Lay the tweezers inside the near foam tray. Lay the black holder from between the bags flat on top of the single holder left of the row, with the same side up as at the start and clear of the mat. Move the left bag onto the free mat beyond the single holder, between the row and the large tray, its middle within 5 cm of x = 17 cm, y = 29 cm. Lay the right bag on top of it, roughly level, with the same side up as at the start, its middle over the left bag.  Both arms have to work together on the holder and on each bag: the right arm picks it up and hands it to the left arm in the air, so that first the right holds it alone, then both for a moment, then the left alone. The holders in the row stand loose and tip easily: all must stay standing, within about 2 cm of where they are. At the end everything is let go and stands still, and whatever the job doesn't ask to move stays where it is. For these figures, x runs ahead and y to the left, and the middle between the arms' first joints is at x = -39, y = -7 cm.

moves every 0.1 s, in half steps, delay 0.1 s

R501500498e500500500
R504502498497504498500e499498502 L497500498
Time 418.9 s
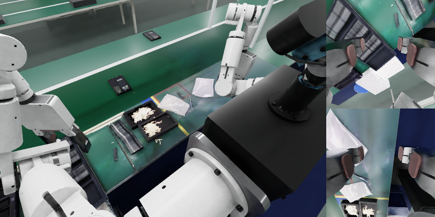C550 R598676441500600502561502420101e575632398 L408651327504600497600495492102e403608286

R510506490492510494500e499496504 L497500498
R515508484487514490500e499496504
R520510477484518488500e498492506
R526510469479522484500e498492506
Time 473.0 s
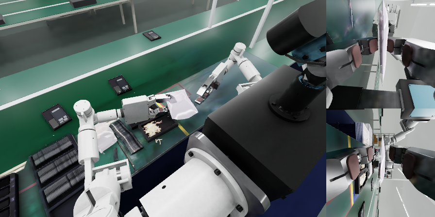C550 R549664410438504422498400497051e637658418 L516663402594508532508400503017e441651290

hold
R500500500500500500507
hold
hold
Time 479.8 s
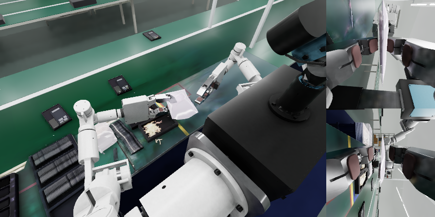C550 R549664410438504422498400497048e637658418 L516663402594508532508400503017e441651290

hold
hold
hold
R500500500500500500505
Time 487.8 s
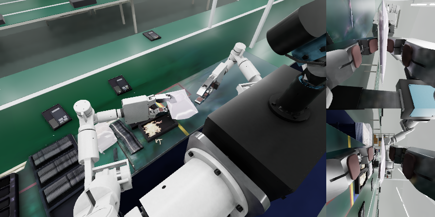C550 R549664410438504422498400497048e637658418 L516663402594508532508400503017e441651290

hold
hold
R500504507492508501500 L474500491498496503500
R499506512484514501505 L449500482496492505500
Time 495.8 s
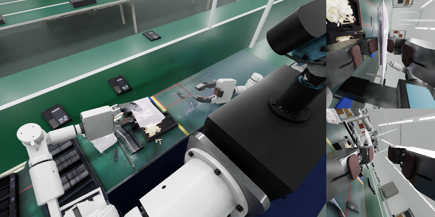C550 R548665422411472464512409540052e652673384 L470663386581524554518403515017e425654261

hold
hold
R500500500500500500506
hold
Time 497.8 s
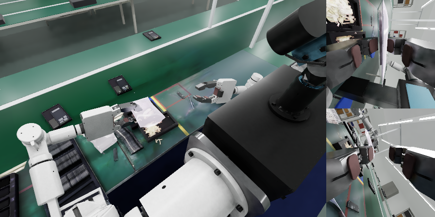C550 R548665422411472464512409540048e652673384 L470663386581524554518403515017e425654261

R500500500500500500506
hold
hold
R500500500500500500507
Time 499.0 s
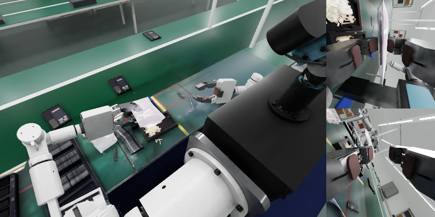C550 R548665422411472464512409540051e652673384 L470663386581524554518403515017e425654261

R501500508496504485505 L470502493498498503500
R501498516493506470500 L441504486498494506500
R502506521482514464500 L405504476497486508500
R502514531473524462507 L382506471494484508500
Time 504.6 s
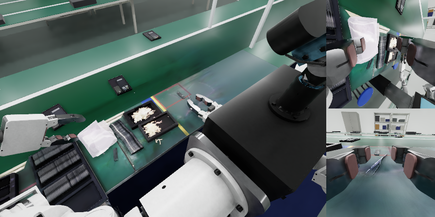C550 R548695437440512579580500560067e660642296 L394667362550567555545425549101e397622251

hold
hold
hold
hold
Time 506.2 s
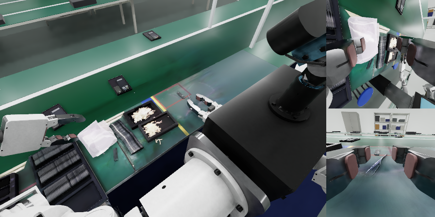C550 R548695437440512579580500560065e660642296 L394667362550567555545425549101e397622251

hold
hold
hold
hold
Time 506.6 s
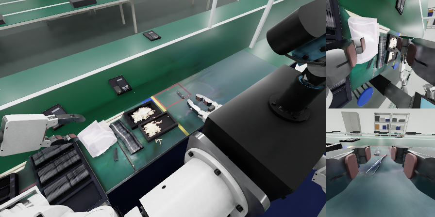C550 R548695437440512579580500560065e660642296 L394667362550567555545425549101e397622251

hold
hold
hold
hold
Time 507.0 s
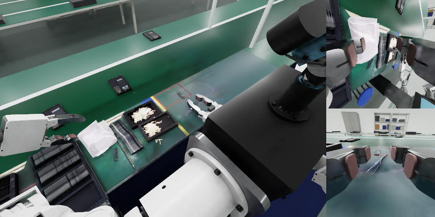C550 R548695437440512579580500560067e660642296 L394667362550567555545425549101e397622251

hold
hold
hold
hold
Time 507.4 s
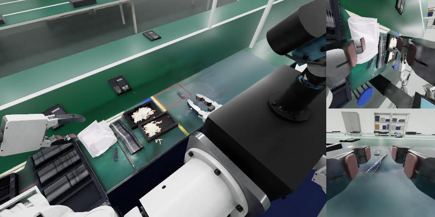C550 R548695437440512579580500560065e660642296 L394667362550567555545425549101e397622251

hold
hold
hold
hold
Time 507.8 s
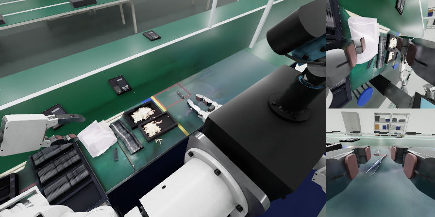C550 R548695437440512579580500560066e660642296 L394667362550567555545425549101e397622251

hold
hold
hold
hold
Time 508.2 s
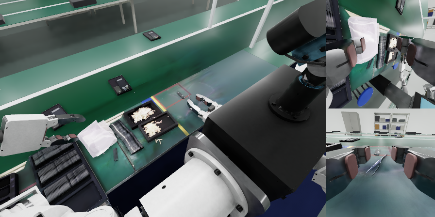C550 R548695437440512579580500560067e660642296 L394667362550567555545425549101e397622251

hold
hold
hold
hold
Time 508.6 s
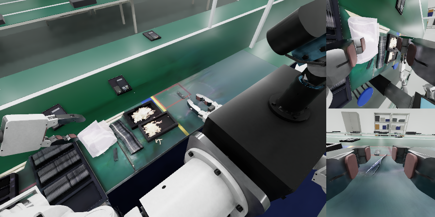C550 R548695437440512579580500560066e660642296 L394667362550567555545425549101e397622251

hold
hold
hold
hold
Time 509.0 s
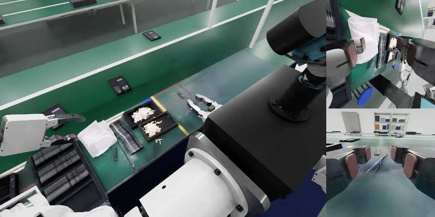C550 R548695437440512579580500560067e660642296 L394667362550567555545425549101e397622251

hold
hold
hold
R500502500
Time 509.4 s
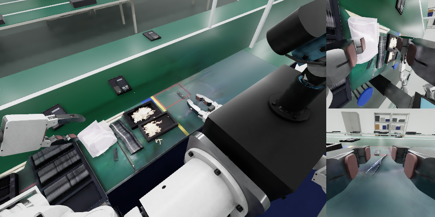C550 R548695437440512579580500560067e660642296 L394667362550567555545425549101e397622251

R500504500
R499504502
R497504500
R498504499
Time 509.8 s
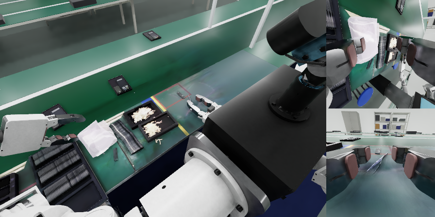C550 R548696437440513579580500560066e660642296 L394667362550567555545425549101e397622251

R500506500
R500504500
R500504500
R500504500
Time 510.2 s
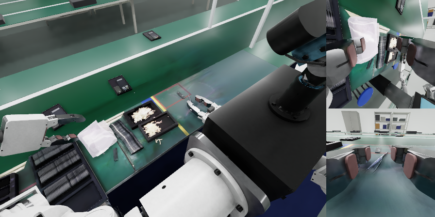C550 R548697437440513579580500561067e660642296 L394667362550567555545425549101e397622251

R499504502
R499504502
R500504500
R500506500
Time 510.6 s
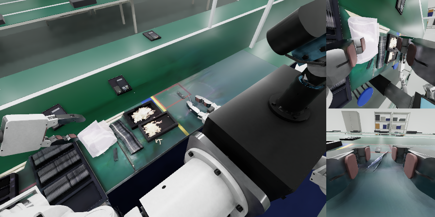C550 R548698437440513579580500561067e659643297 L394667362550567555545425549101e397622251

R500504500
R500502500
R500504500
R500504500
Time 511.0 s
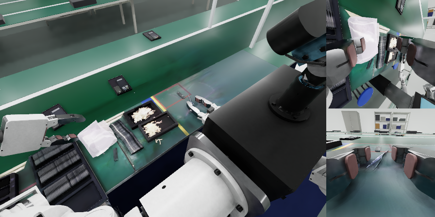C550 R548699437440513579580500560064e659643297 L394667362550567555545425549101e397622251

R500504500
R500504500
R500504500e505506506
R500504500e507506508
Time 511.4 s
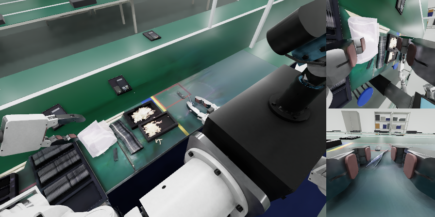C550 R548700437440513579580500560066e659643297 L394667362550567555545425549101e397622251

R500506500
R500504500
R500504500
R500504500
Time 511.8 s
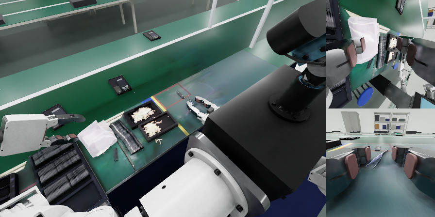C550 R547700437440512579580500560066e659644298 L394667362550567555545425549101e397622251

R500504500
R500506500
R500500500
R500500500
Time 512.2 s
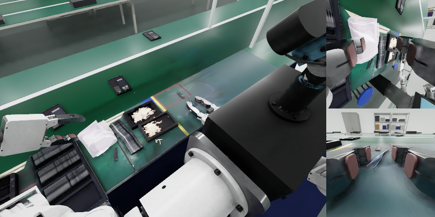C550 R547700437440512579580501560066e659644298 L394667362550567555545425549101e397622251

R501502498
R503498500
hold
hold
R500500500500500500482
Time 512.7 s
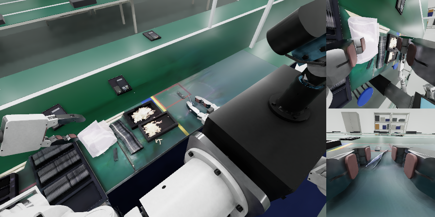C550 R547700437440512579580500560066e659644298 L394667362550567555545425549101e397622251

R500502500501500498482
R500500500501500498487
R498500499500500500489
R500500500500500500495
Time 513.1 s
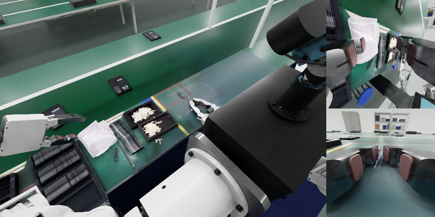C550 R547700437440512579580500560031e659644298 L394667362550567555545425549101e397622251

R500500500500500500487
hold
hold
R500476500
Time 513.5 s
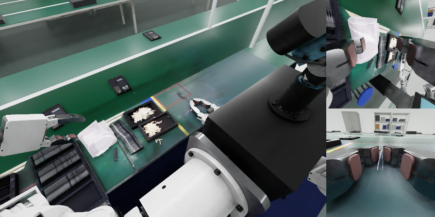C550 R547700437440512579580500560016e660643297 L394667362550567555545425549101e397622251

R500450500
R501442498
R500438500
R498466499
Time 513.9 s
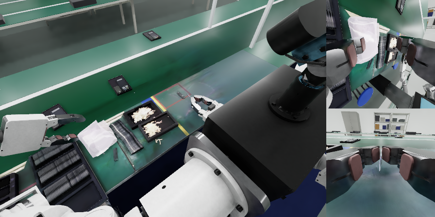C550 R548689437440513579580499560017e662641296 L394667362550567555545425549101e397622251

R498492499
hold
hold
hold
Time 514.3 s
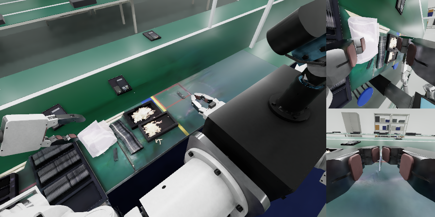C550 R548687437440512579580499560017e668642300 L394667362550567555545425549101e397622251

hold
R488496489502484504500
R474494478505468506500
R458492466510450507500
R447488458511436508500
R441488448510432500500
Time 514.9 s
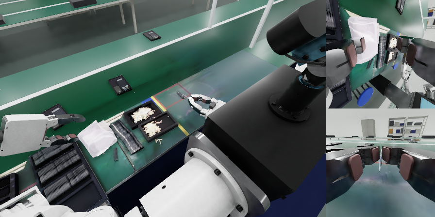C550 R539686430417505555555501583017e690648329 L394667362550567555545425549101e397622251

R432486441505430494500e601490776
R425484434504430488500e556460792
R423480432505432486500
R419484432506436485500
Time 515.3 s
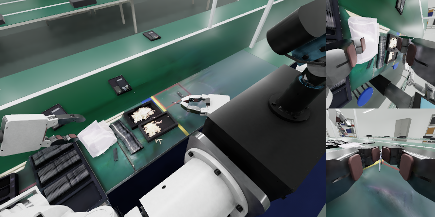C550 R523682415401509507507501600017e702645385 L394667362550567555545425549101e397622251

R408488423508438486500
R402492421510438487500
R396490422508442489500
R407500430509450492500e336494589
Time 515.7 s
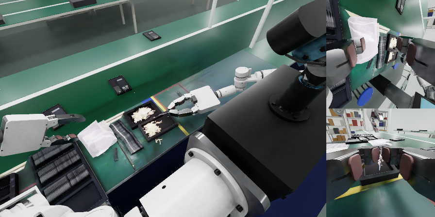C550 R503681397409520462462500592017e681635427 L394667362550567555545425549101e397622251

R419512434508456493500e344510548
R449534464504476495500
R480548487500494500500
R498546496
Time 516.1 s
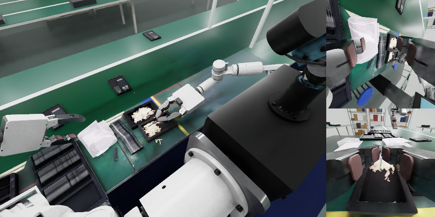C550 R492686388419524446444499583017e658636436 L394667362550567555545425549101e397622251

R500536497
R498514499500500500515
R498502499500500500515
hold
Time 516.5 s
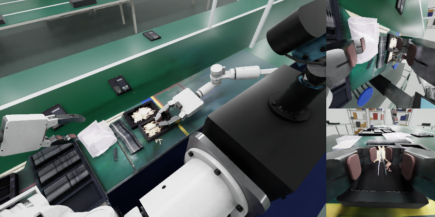C550 R492693388419524446444499583027e656639434 L394667362550567555545425549101e397622251

R500500500500500500506
R502472501
R502446501
R522440514499504504507
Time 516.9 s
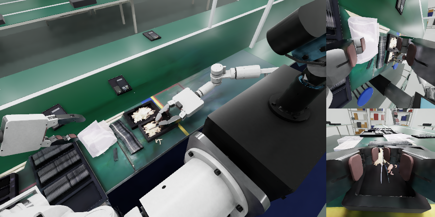C550 R492689387420524445444500583028e658638434 L394667362550567555545425549101e397622251

R543446532498508506500
R570462547495512506500
R587478560494516508506
R574484551494516508500e590510450
